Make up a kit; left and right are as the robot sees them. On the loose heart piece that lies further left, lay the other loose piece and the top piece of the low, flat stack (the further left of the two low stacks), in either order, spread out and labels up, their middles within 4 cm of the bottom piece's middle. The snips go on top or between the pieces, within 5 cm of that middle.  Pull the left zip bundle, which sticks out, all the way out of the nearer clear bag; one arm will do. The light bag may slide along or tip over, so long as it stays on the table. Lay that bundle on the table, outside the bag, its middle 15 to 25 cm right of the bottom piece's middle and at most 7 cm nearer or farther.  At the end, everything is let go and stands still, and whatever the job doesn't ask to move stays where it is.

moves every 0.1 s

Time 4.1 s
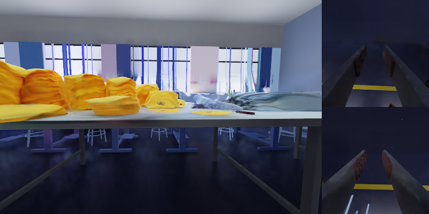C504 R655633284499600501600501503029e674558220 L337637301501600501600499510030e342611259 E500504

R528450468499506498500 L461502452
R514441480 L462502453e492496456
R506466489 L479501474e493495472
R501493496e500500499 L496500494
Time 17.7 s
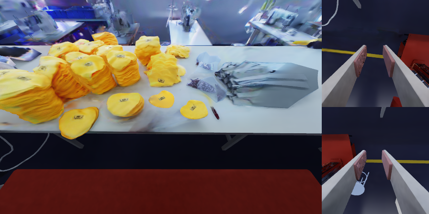C551 R660597270500600501600500500029e666525203 L325619279500600500599500510030e336593239 E500551

B508483510
B508482511
B508482511
B508482511
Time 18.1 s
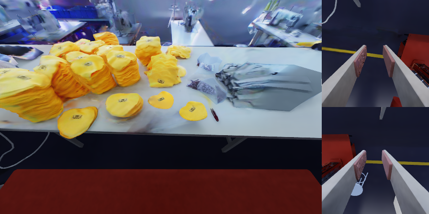C551 R660597270500600501600500500029e666525203 L325619279500600500599500510030e336593239 E500551

B508483511
B508483511
B507483511
B507483510
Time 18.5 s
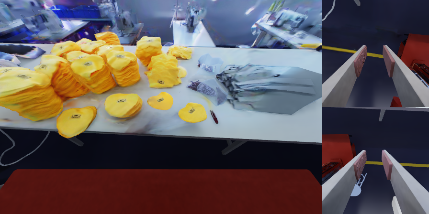C551 R660597270500600501600500500029e666525203 L325619279500600500599500510030e336593239 E500551

B507483510
B508483511
B508483511
B508483511
